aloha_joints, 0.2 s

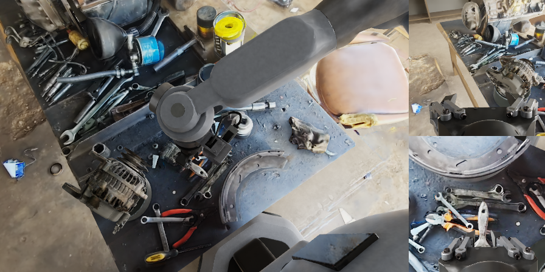R joints -145 -77 99 97 -9 28 -68, 387 43 77, -1 2 -100, -38 93 2, 30. L joints 133 -53 -112 -123 -52 33 51, 296 451 276, 77 -31 -56, -38 -93 0, 90. Camera 211 124 766, 30 -20 -93, -55 -83 1
[2.318, -0.929, -1.954, -2.145, -0.909, 0.581, 0.883, 1.00, -2.523, -1.347, 1.722, 1.691, -0.153, 0.487, -1.190, 0.33]

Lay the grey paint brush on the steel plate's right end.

[2.318, -0.929, -1.954, -2.145, -0.909, 0.581, 0.883, 1.00, -2.514, -1.376, 1.707, 1.680, -0.158, 0.498, -1.186, 0.32]
